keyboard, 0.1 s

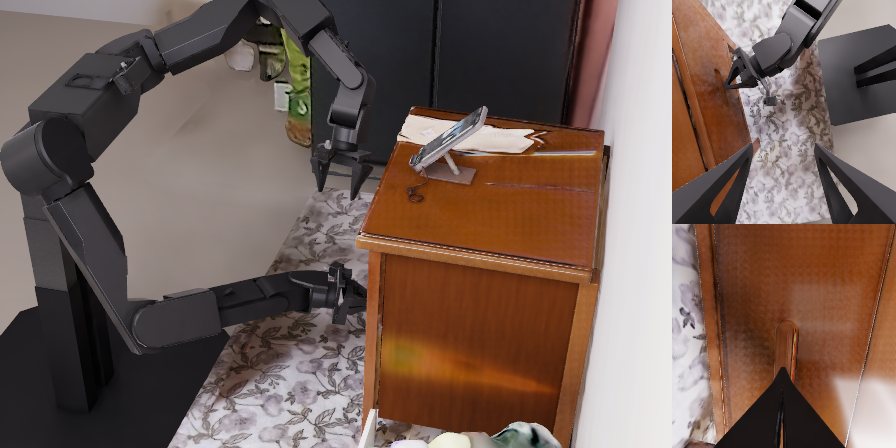R 87 1326 1746, 99 14 -2, 14 -99 0, 0. L 2 1162 1908, -16 93 -32, -89 0 45, 71. Base. Camera 1509, 0 55 84, 100 0 0

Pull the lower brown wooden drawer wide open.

R> d1 L> x1
